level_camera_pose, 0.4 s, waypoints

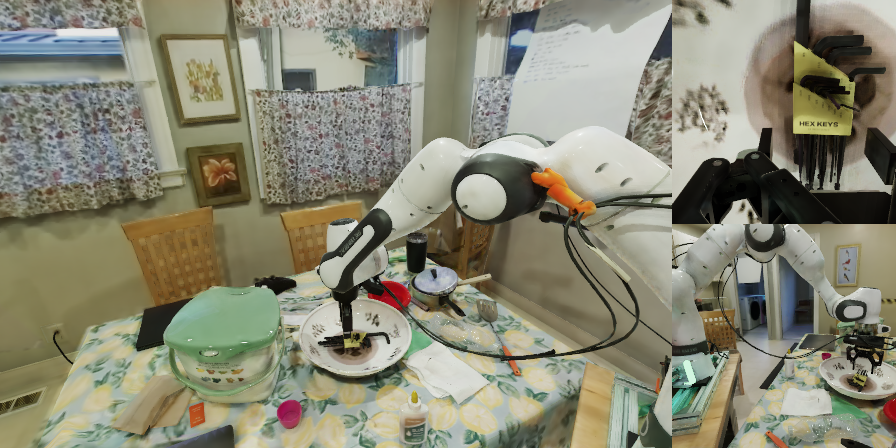R -9 644 804, -3 100 1, 8 2 -100, 70. Camera 711, -2 36 93, 100 6 0
R498661451497600501508502400070

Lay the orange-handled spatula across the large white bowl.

R491645432495600502491501400077
